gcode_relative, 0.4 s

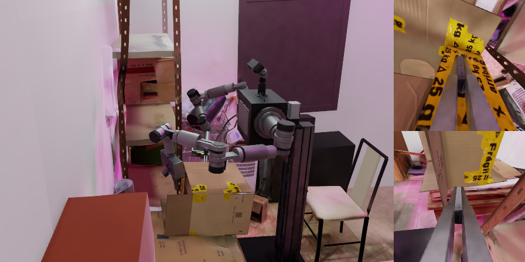R 292 24 180, 18 92 -36, 98 -15 10, 0. L 457 258 198, -13 -8 -99, 34 -94 4, 0. Camera 527 1773 1033, -10 -93 -34, -99 11 0

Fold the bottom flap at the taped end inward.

T2 G91 G1 X13.0 Y4.6 Z-18.6 A0.4 B-3.3 C-1.3 S0.0
